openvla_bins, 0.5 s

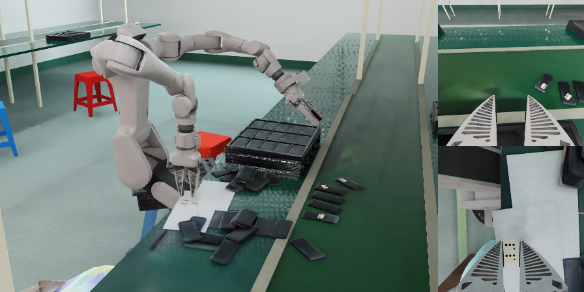R -114 170 1768, 0 94 34, 95 11 -29, 33. L 417 -112 2071, 65 76 -2, -39 32 -86, 60. Camera 799, 0 -94 -34

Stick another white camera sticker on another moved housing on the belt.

126 129 127 128 128 127 72 128 128 128 128 128 128 128
